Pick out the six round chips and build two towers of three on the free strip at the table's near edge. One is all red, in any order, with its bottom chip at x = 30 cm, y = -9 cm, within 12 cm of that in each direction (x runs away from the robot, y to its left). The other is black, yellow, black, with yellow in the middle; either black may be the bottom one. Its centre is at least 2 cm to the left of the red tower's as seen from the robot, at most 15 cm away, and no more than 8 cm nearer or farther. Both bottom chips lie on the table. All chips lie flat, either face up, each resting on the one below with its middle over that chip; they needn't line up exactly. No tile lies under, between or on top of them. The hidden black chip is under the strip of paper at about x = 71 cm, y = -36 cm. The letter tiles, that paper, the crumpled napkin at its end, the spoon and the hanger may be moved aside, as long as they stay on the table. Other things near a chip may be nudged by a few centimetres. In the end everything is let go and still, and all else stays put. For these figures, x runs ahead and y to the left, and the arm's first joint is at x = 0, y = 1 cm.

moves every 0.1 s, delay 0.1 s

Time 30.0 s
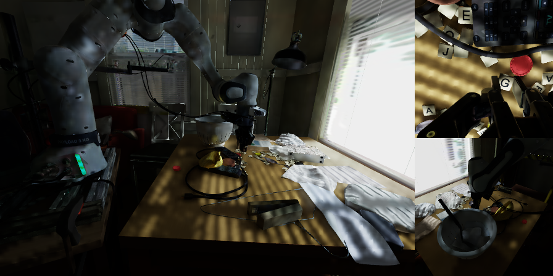C517 R547574443501600502463499593022e451442419

R509526493498497502490
R506521500498498501490
R506514503
R507508502
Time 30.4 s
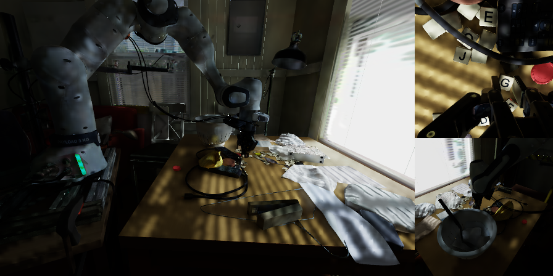C517 R548579439499600501461499592022e454445417

R508505501
R508504501
R507505500
R505505499
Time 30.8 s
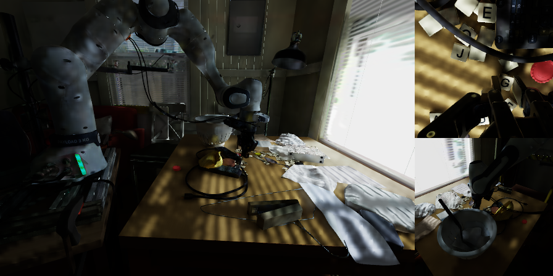C517 R549580440500600501461499592022e455446418

R502503498
R501501498
R500499498
R499498499
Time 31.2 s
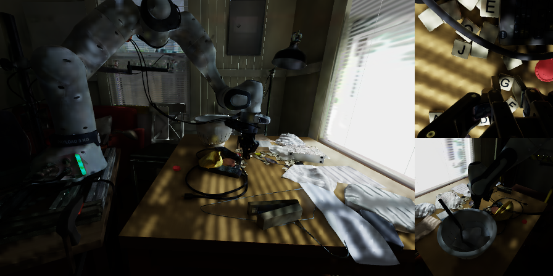C517 R550581439500600500460500592022e456447418

R498498499
R497499499
R497499500
R497499500
R497499500
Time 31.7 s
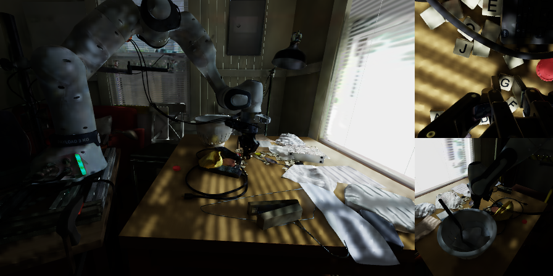C517 R550581439500600500460500592022e456448418

R497499500
R497499500
R498498500
R498498500
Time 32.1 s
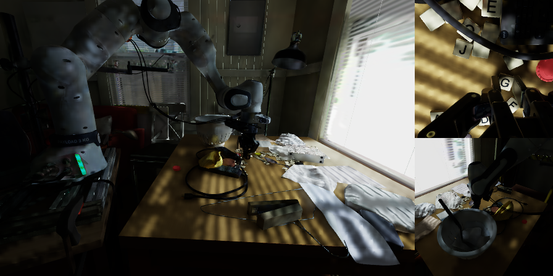C517 R550581439500600500461500592022e456448418

R498498500
R499498500500500500520
R499498500500500500520
R499492500500500500520
R499487500500500500512
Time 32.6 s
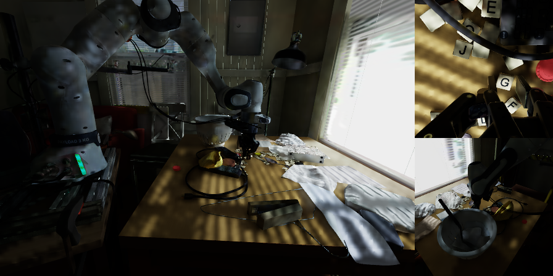C517 R550581439500600500461500592035e456447418

R500482501
R501480501
R496486504
R492493508
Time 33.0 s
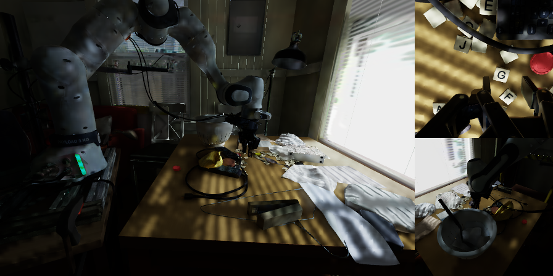C517 R550576440500600500461500592042e454445417

R483500518
R475504528
R475504528
R479503524
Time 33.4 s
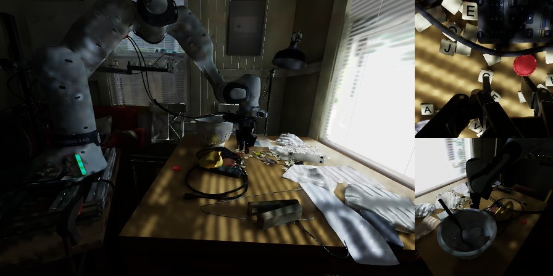C517 R546575445498600500461499592042e453444419

R489506512
R497509503501500496500
R500512498501500496500
R501513497
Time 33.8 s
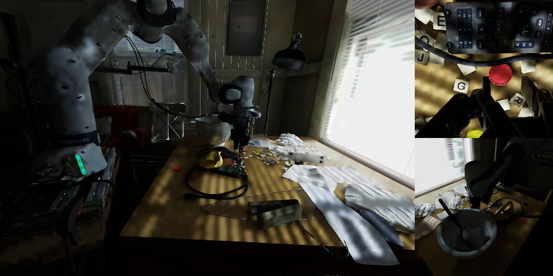C517 R541577450498600500460500592042e451443421

R501512498500500498500
R502512500
R503510501
R505510501
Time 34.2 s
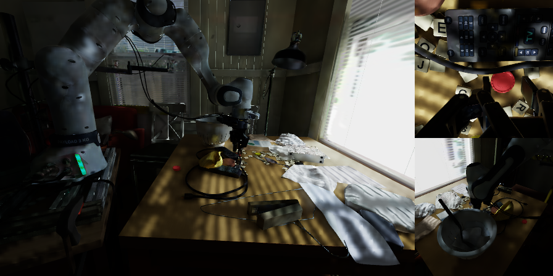C517 R540579449498600499461500592042e451443421

R505509501
R506508501
R506508501
R507508501
R505507501
